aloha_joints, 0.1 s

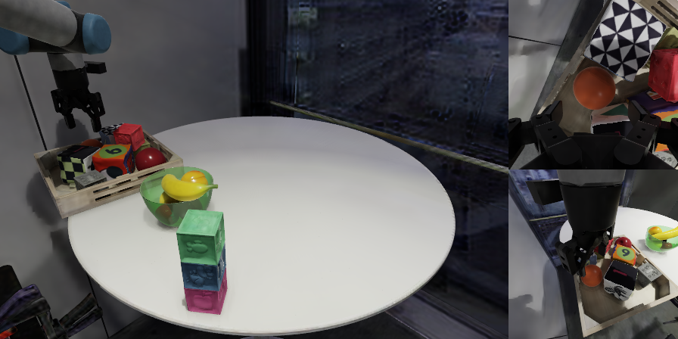R joints -147 -63 87 -113 -90 6, 468 467 117, -1 -1 -100, 45 -89 1, 77. Camera 184 -479 461, 61 63 -48, 71 -70 -1
[-2.560, -1.108, 1.511, -1.964, -1.575, 0.111, 0.90]

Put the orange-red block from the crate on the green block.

[-2.561, -1.126, 1.489, -1.932, -1.575, 0.111, 0.90]
